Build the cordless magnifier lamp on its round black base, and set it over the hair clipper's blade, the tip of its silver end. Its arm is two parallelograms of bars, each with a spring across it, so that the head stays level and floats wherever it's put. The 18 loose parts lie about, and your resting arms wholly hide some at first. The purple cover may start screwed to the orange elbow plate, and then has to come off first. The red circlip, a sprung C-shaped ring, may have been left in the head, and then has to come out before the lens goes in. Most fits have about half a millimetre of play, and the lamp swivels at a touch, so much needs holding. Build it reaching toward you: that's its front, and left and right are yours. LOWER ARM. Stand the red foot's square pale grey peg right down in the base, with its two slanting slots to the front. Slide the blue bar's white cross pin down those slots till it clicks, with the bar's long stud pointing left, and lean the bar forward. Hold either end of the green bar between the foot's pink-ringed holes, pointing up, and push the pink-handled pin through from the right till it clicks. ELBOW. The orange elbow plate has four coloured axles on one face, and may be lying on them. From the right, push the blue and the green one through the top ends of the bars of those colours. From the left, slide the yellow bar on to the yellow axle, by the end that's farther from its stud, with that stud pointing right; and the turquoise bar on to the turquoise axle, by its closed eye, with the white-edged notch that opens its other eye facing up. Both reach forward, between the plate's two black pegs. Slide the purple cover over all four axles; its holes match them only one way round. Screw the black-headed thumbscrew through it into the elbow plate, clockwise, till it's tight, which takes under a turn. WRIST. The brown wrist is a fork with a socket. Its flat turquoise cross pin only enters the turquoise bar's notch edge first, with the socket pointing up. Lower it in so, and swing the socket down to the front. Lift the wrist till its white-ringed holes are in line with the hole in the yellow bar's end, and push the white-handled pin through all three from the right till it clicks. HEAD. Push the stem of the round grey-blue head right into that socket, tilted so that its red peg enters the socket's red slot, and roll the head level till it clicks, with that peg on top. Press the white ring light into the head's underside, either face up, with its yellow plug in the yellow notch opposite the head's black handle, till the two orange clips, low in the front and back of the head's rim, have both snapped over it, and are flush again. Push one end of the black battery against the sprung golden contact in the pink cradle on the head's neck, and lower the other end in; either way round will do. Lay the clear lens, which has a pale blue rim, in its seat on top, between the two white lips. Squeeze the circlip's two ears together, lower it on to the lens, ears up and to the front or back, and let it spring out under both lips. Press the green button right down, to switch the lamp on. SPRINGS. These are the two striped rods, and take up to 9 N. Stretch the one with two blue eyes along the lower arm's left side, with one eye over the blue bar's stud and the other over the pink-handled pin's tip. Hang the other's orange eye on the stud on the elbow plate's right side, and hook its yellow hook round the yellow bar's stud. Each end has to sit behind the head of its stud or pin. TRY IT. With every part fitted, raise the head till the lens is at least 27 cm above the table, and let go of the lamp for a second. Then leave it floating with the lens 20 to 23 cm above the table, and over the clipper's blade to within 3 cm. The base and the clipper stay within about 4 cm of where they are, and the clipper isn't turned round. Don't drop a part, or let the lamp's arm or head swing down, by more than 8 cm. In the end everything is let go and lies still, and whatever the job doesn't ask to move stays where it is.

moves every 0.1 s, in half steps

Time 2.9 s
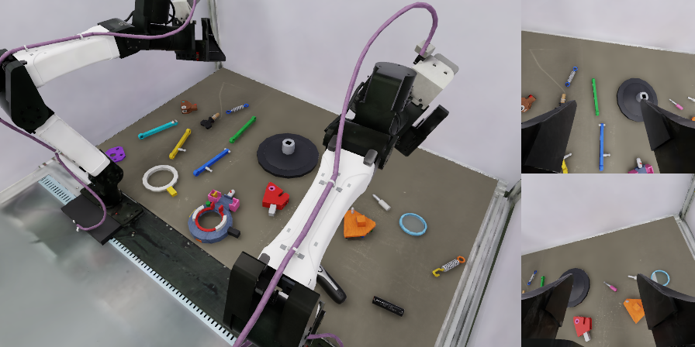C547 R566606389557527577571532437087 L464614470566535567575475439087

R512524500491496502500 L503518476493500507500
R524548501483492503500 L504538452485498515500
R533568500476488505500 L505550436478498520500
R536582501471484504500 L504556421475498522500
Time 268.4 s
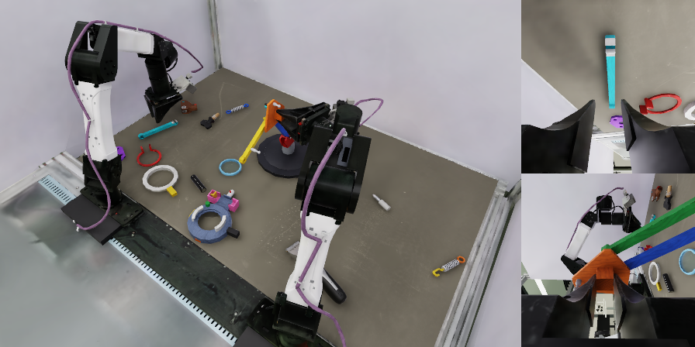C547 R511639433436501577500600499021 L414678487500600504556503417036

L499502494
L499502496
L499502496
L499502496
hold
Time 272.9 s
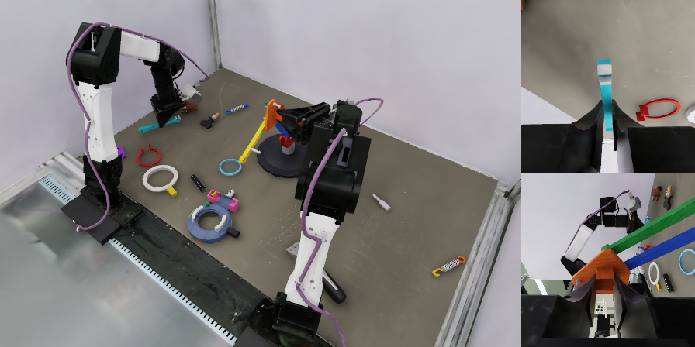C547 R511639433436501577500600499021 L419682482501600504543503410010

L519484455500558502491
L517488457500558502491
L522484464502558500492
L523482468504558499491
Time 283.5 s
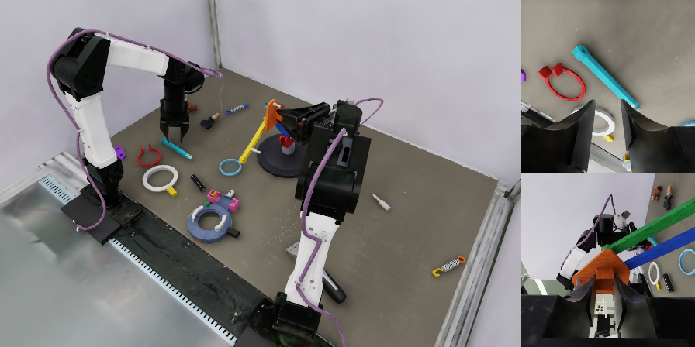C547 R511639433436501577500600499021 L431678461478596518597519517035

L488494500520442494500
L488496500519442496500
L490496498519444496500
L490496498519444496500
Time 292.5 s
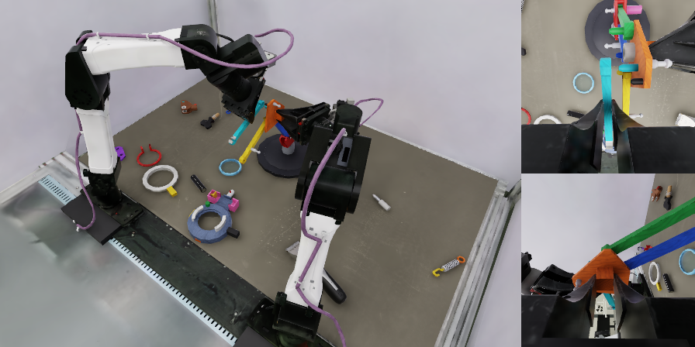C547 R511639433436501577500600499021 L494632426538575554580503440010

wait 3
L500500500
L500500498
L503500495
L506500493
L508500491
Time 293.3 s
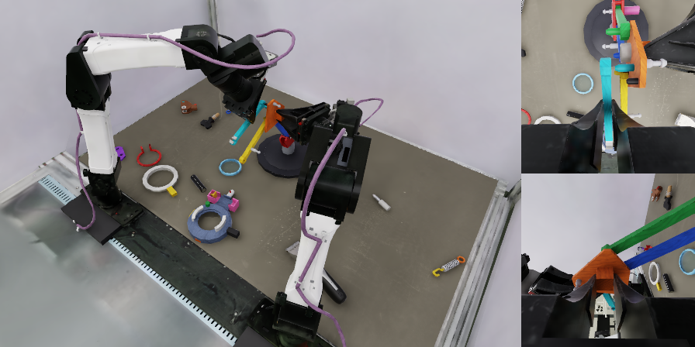C547 R511639433436501577500600499021 L495632425539575554579503439010

L508502491
L508502491
L508502491
L508502491
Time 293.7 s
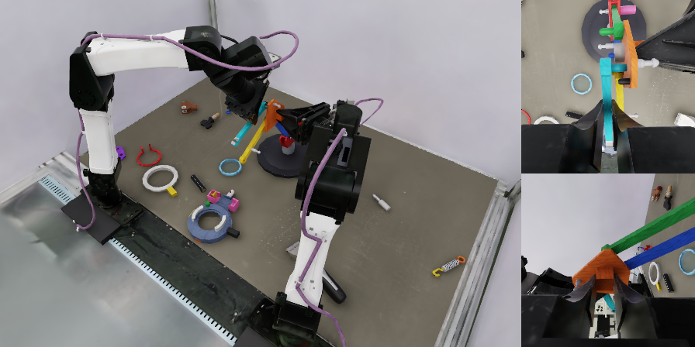C547 R511639433436501577500600499021 L496632425538575554578504438010

L508500491
L507500493
L503500495
hold
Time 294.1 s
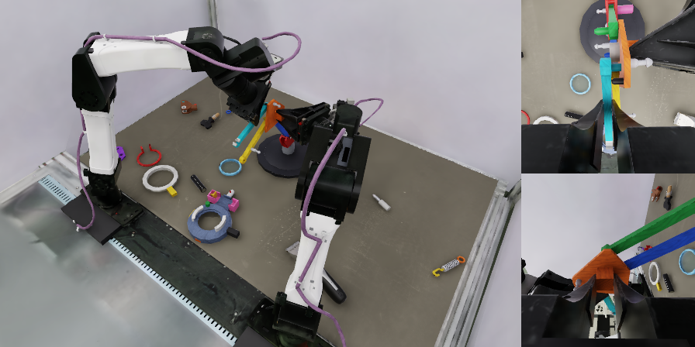C547 R511639433436501577500600499021 L497632424539575554578504438010

hold
hold
L503500496500498498491
L505498495
L507498493
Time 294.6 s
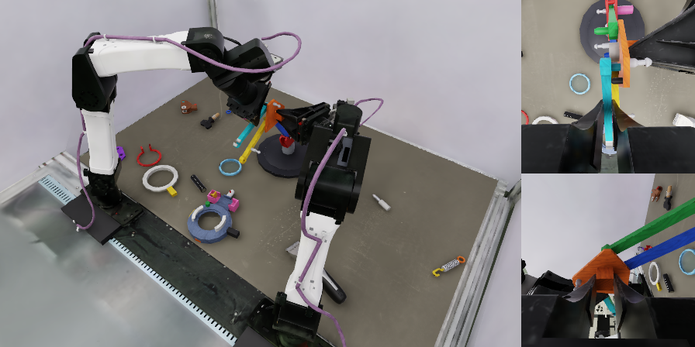C547 R511639433436501577500600499021 L497632424538575554579504439010

L510498492500498498491
L512498490499498496491
L515498489
L512498490
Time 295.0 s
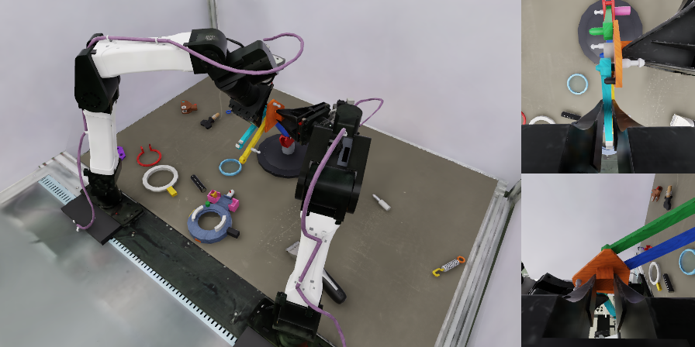C547 R511639433436501577500600499021 L498632422538574555579504439010

L510498492
L505498495
L505498497
L505498497
L503498496
L503498496
L505498497
L503498496
L503498496
L503498496
L502498498
L502498498
L502498498
L504504501510500490491
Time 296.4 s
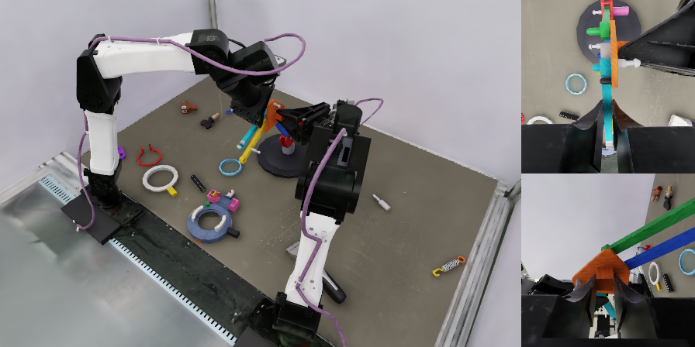C547 R511639433436501577500600499021 L499632422538574555580504440010

L504508503520500484491
L503510505522500484491
L499504504515500489491
L499502504507500495491
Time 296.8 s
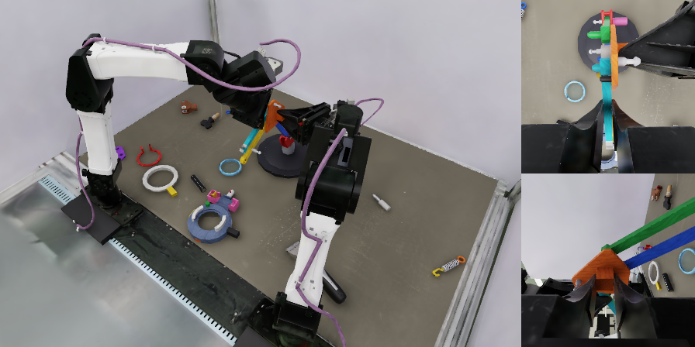C547 R511640433435501576500600499021 L499633422542566562581503441010

L497500504
L497500504
L497500504
L496500501
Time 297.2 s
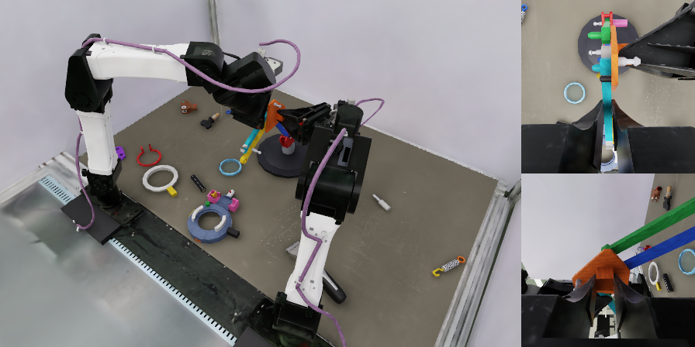C547 R511640433436501577500600499021 L499634422543565562581503441010

L496500501
L496500501
L496500501
L496500501
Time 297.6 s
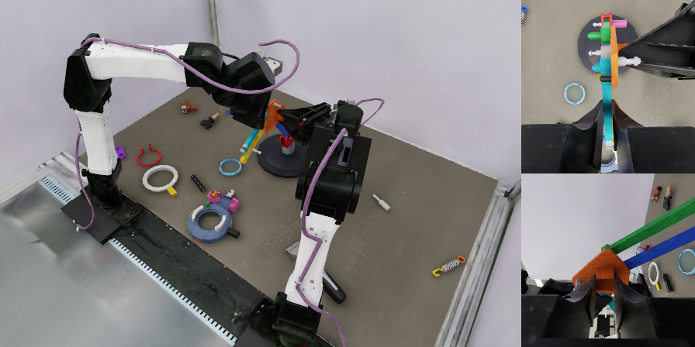C547 R511640433436501577500600499021 L499634422544565562580503441010

L496500501
L496500501
hold
L496500501500500502514
L496500501500500502513
L496500501500500502512
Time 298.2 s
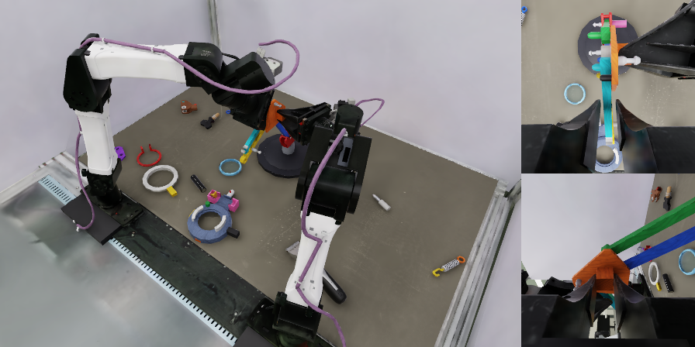C547 R511639433436501577500600499021 L499634422544565562580503440022

hold
hold
hold
hold
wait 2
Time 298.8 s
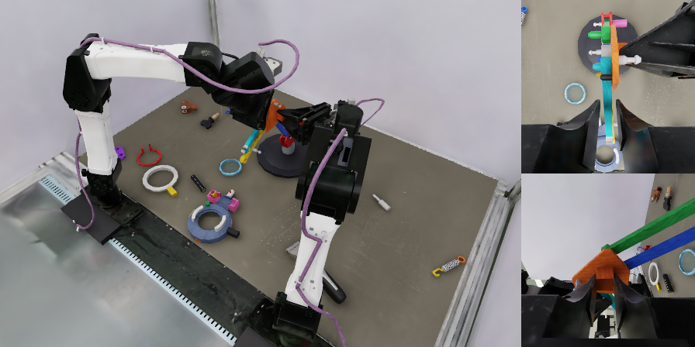C547 R511639433436501577500600499021 L499634422544565562580503440022

hold
hold
hold
hold
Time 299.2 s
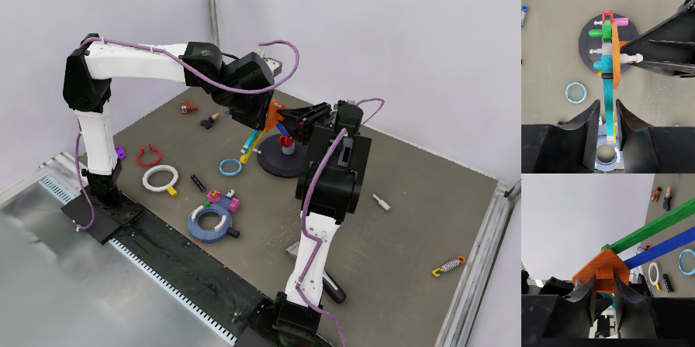C547 R511639433436501577500600499021 L499634422543566562580504440022

hold
L471476484498502502500
L441456468495504505500
L415460479490506508500
L405472495488506510500
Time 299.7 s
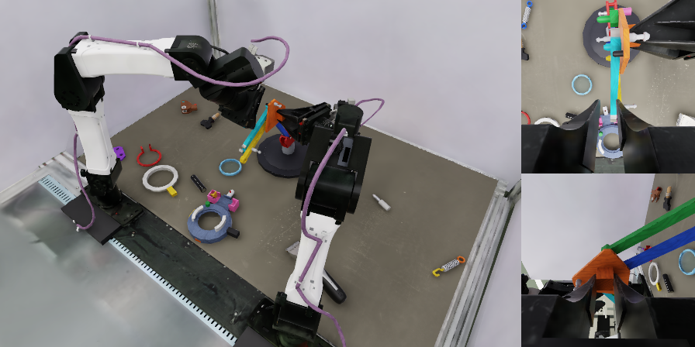C547 R511639433436501577500600499021 L491629419544568559578505437022

L403494517485504511500
L427520518489502516500
L432538523488504520540
L435544519487508522540
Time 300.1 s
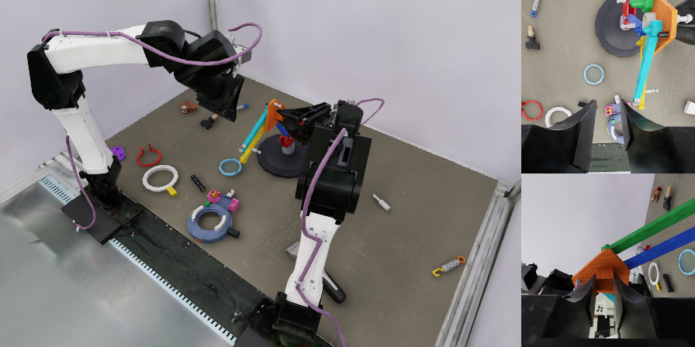C547 R511639433436501577500600499021 L479628423541573555578504437046

L420550521485512523540
L440532516489510516524
L439528518487510514520
L438534516487512516509
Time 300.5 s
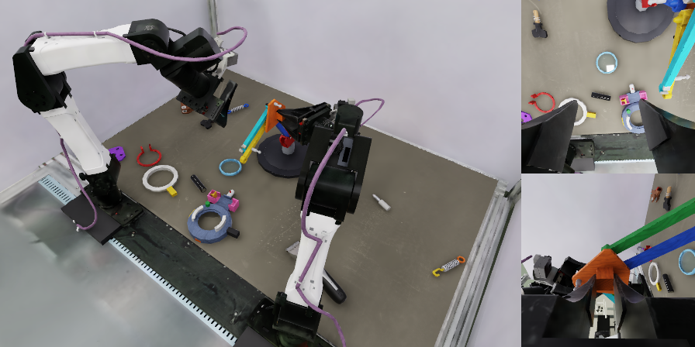C547 R511639433436501577500600499021 L468631426538579548575505434084

L425548519483514521500
L442538515488510518500
L444536515487512516500
L440540514486514518500
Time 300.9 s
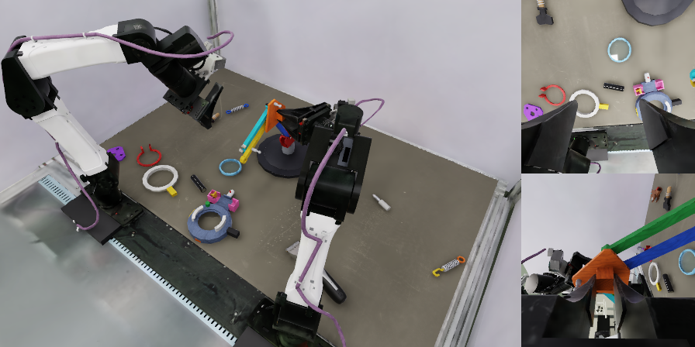C547 R511639433436501577500600499021 L459635430534583544573506431084

L425550519484514519500
L442538515487512516500
L443538511487514516500
L443542511485516515500
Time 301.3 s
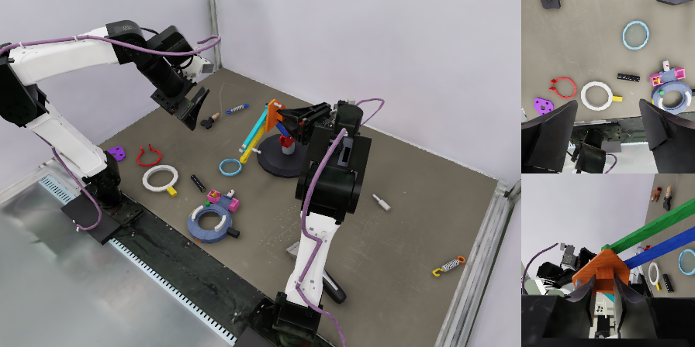C547 R511639433436501577500600499021 L449639434530587538570507429084

L427552516480516518500
L442540513485512515500
L445538509485516515500
L445542507483518515500
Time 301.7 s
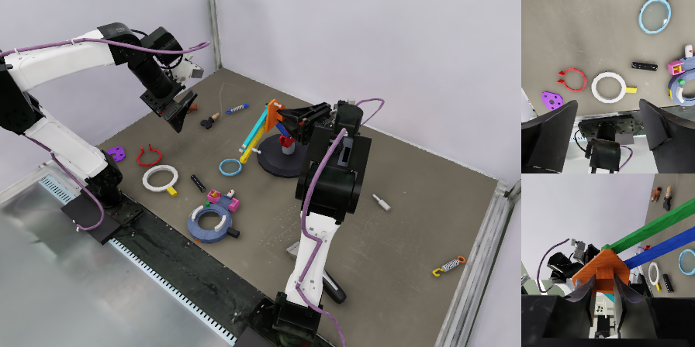C547 R511639433436501577500600499021 L439643438526591533567507426084

L428552514480518518500
L440544512483512515500
L443542509483518513500
L443544509483520513500
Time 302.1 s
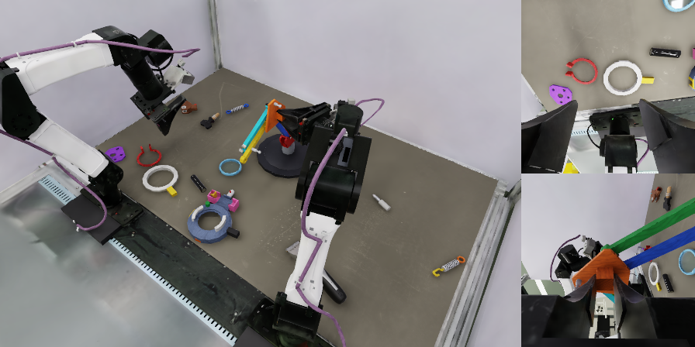C547 R511639433436501577500600499021 L429648441520594527565508424084

L430550512481518514500
L445542509483514513500
L447542508481516512500
L445548509481518512500
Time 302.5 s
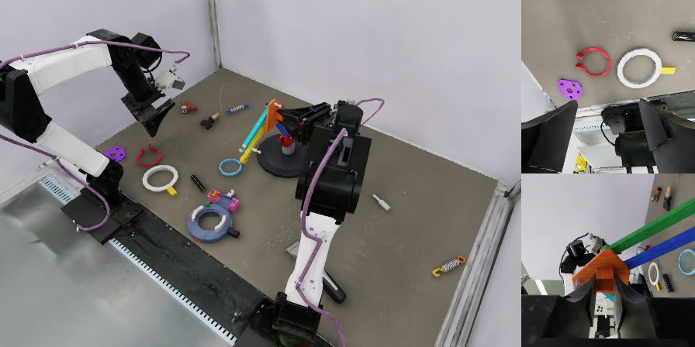C547 R511639433436501577500600499021 L419653445515597521561508421084

L430558514477516514500
L443550509479514512500
L449548512480516510500
L448550514482518511500
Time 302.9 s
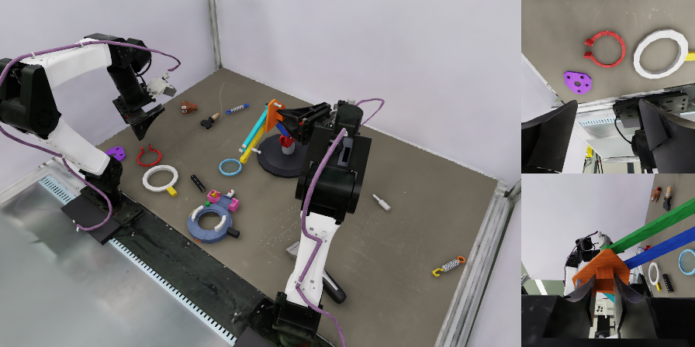C547 R511639433436501577500600499021 L410658447509598515558507419084

L433558517479516512500
L446552516482512511500
L445552517484514509500
L443552521485516511500
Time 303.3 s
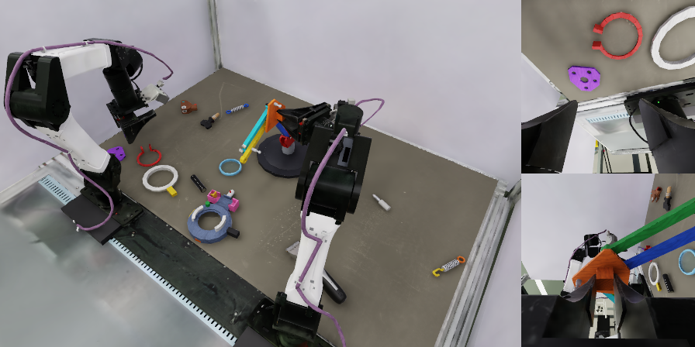C547 R511639433436501577500600499021 L401664450505600508555504417084

L432558521483514513500
L440552516485510511500
L450548514486512509500
L459542512488512508500
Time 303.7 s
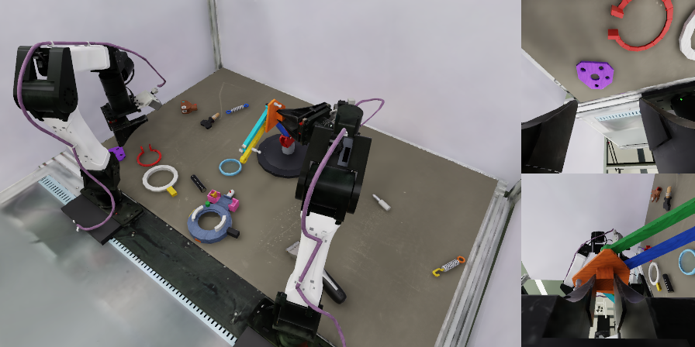C547 R511639433436501577500600499021 L393670453500600503552502415084

L462542509488510508500
L464540505488508508500
L469536500489504506500
L474532499489504506500
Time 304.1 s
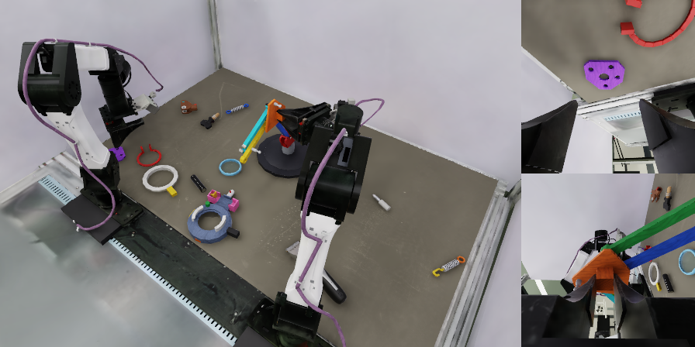C547 R511639433436501577500600499021 L388673456497600501549502413084

L478530498489504504500
L479530494487502503500
L479530494487502503500
L479530492487502503500
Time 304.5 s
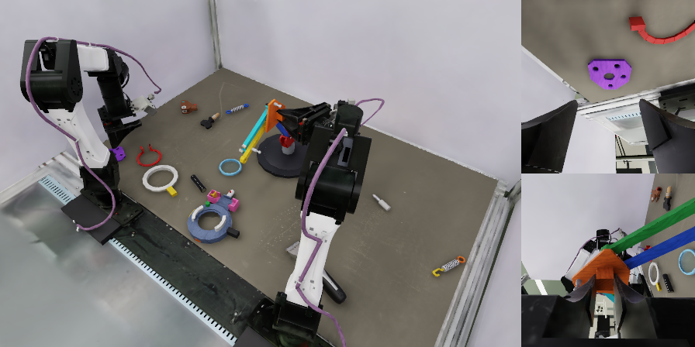C547 R511639433436501577500600499021 L385675457496600500548502412084

L486526491489502504500
L490522490489500502500
L495520487489500502500
L497520485489500502500
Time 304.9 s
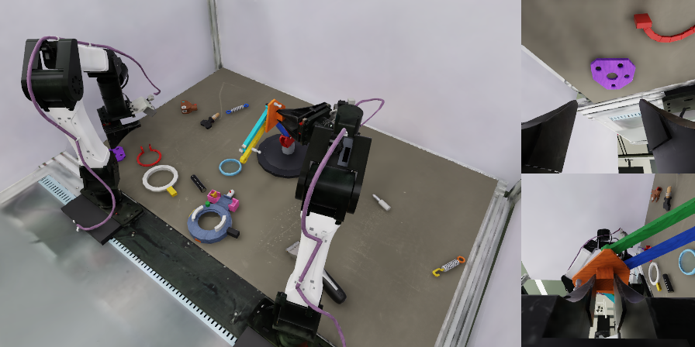C547 R511639433436501577500600499021 L385676457495600500547502412084

L497520485490500500500
L497520485490498500500
L497516487490498500500
L498510491494498501500
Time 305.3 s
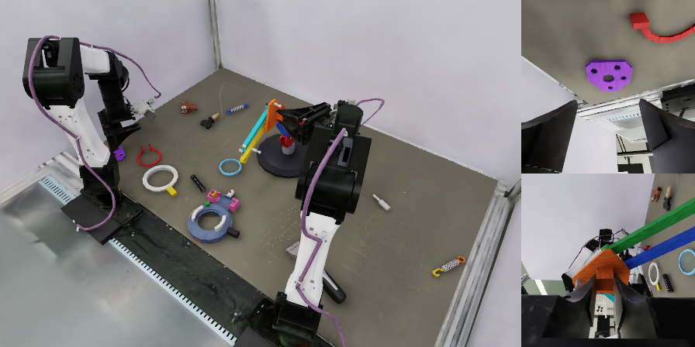C547 R511639433436501577500600499021 L385678456495600496547499412084

L499504496
hold
hold
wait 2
L502516500502502500500
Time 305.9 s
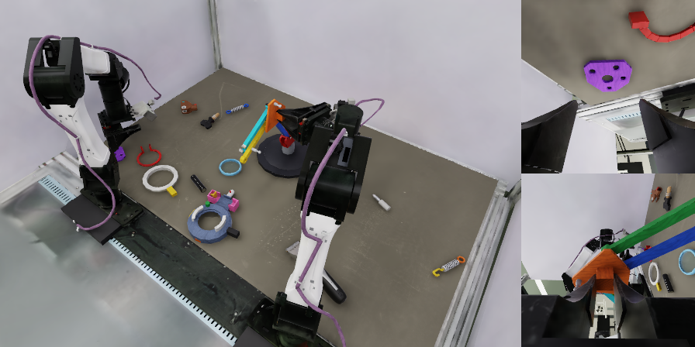C547 R511639433436501577500600499021 L384678456495600495547498412084

L504530501504504501500
L506540499504506501500
L507538506506506501500
L506526511508506502500
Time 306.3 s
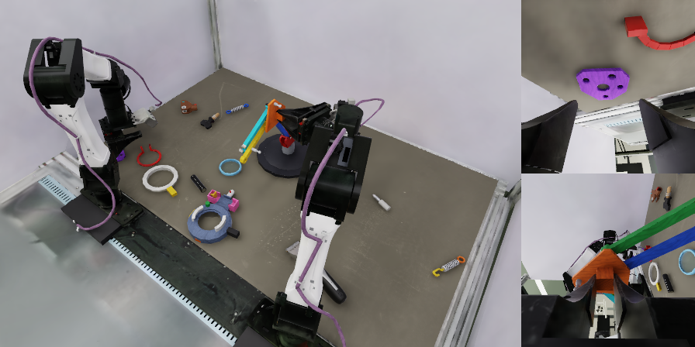C547 R511639433436501577500600499021 L384684454495600495547498412084

L505522515506506501500
L505518513506506501500
L506520511504506501500
L507516507
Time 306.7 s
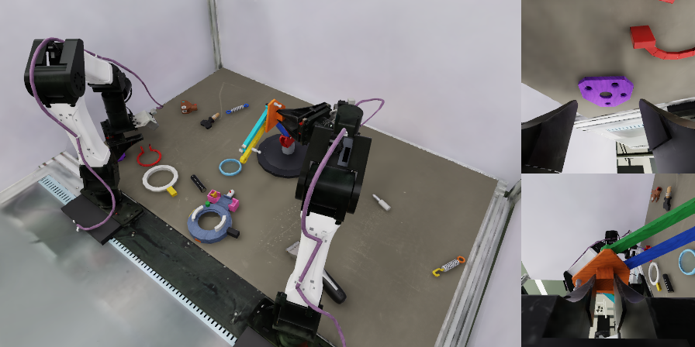C547 R511639433436501577500600499021 L384687454494600497546500411084

L505516507
L503516507
L503518505500502500500
L503512505
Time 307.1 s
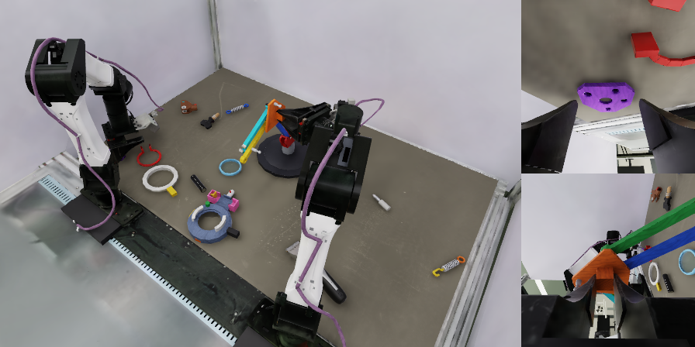C547 R511639433436501577500600499021 L385689454494600497546500411084

L503508507
L503502505
L503502505
L504502503
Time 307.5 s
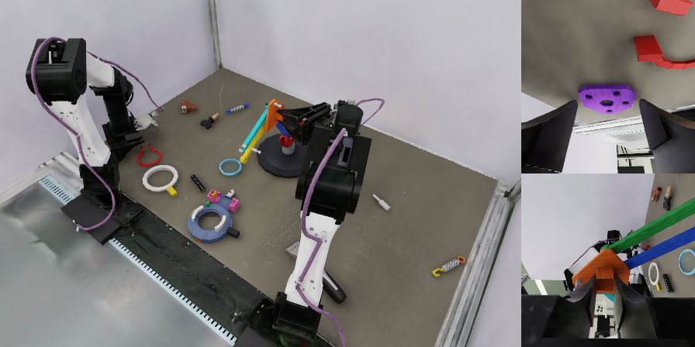C547 R511639433436501577500600499021 L385689455494600498546501411084

L504502503
hold
hold
hold
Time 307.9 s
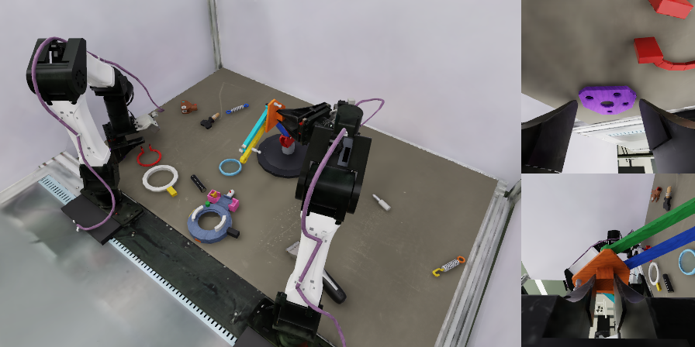C547 R511639433436501577500600499021 L385690455494600498546501411084

hold
hold
hold
hold
L500498500500502500460
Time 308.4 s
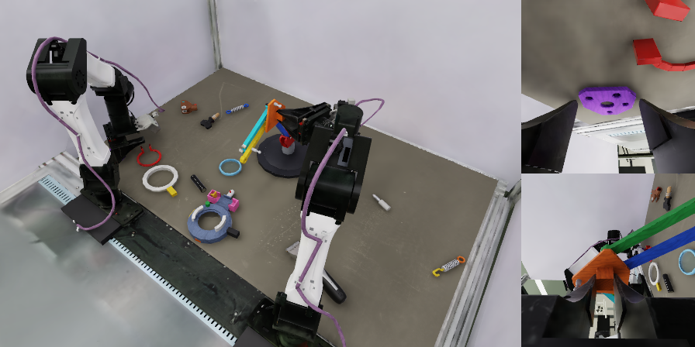C547 R511639433436501577500600499021 L385690455494600498546501411079

L500498500500502500460
L500498500500502500460
L500498500500500500460
L500498500500500500460
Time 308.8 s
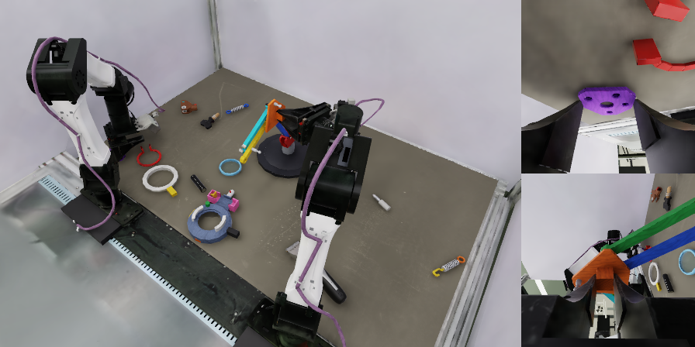C547 R511639433436501577500600499021 L385690455494600498545501411069

L500498500500500500460
L509460498503504496490
L519422496504508493490
L540410496511518484490
L558414497519526475490
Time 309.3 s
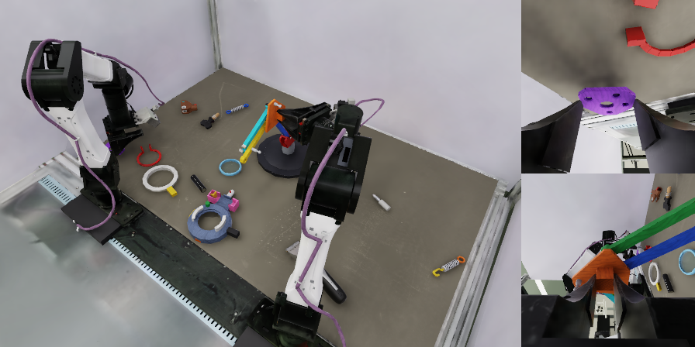C547 R511639433436501577500600499021 L387681456495600503541504409069

L574440488520534469490
L579460483517536467490
L583472482517538465490
L582478480515538464490
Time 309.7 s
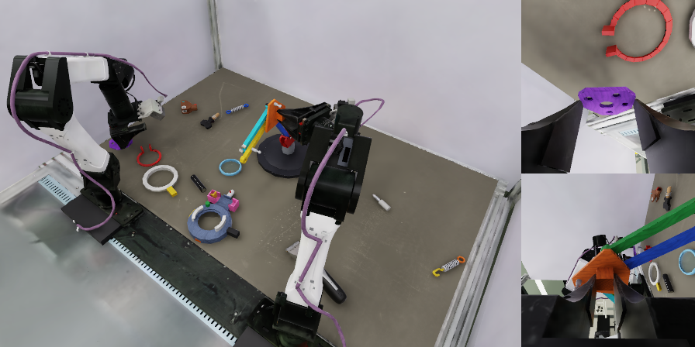C547 R511639433436501577500600499021 L396674454509599514525512404069

L583476482518538463490
L584474487520540463490
L586474487520540463490
L588474487520540461490
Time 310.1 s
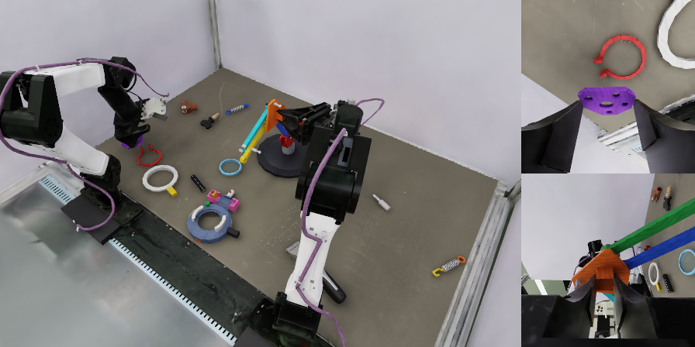C547 R511639433436501577500600499021 L406670451526594521508519402069

L589472492522540462490
L589470494524540460490
L590468498526540460490
L592466500526540460490
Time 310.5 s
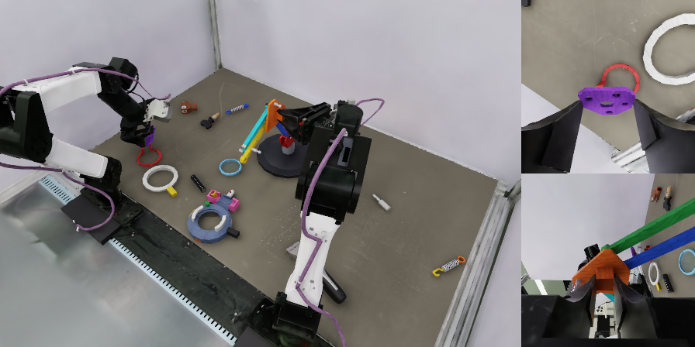C547 R511639433436501577500600499021 L415666448542587524493529405069

L594464501526540460490
L594462501527542459490
L594458501527542459490
L594456501527542457490
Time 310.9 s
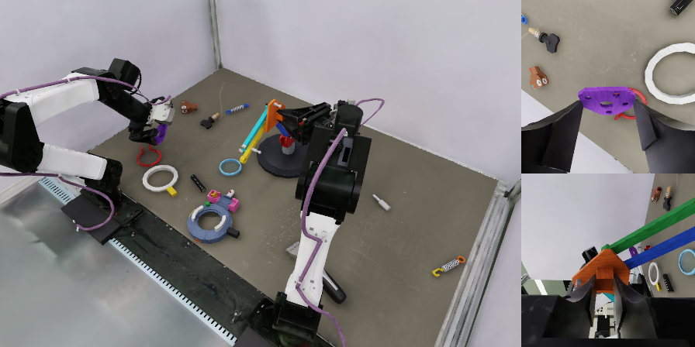C547 R511639433436501577500600499021 L426663447560576523480542412069

L596454501529542457490
L594454499529542457490
L594450499531542457490
L594446499532544455490
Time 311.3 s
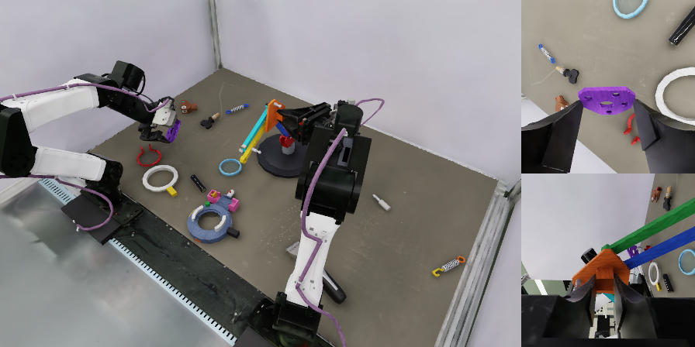C547 R511639433436501577500600499021 L434661445573566519472553420069

L596444499532544455490
L594442499532544455490
L595440497532544455490
L593438494533544456490
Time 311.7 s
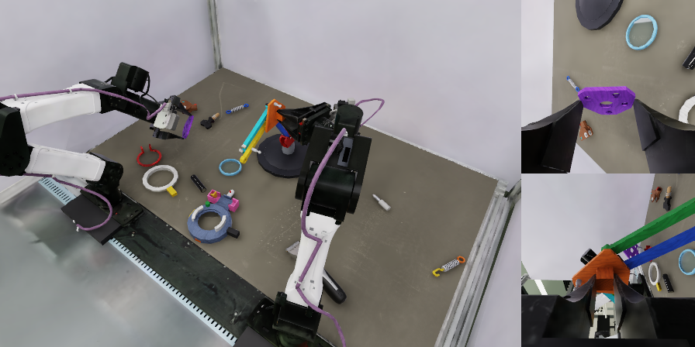C547 R511639433436501577500600499021 L444657445585552512468567433069

L591440494532546455490
L591440492532546455490
L589436492533546456490
L588434489533546456490
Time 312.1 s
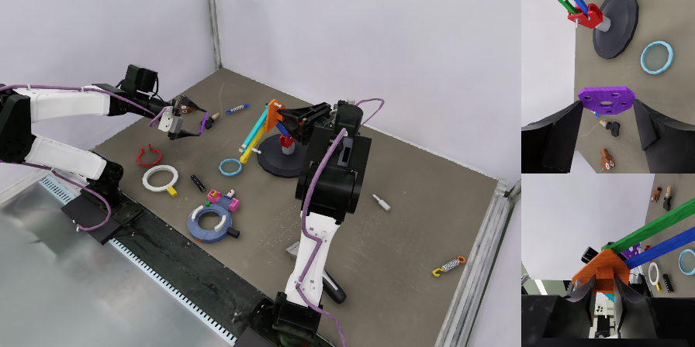C547 R511639433436501577500600499021 L455655444592539500467578447069

L586432487536546454490
L584432487536546454490
L583430484536546454490
L579430481536546454490
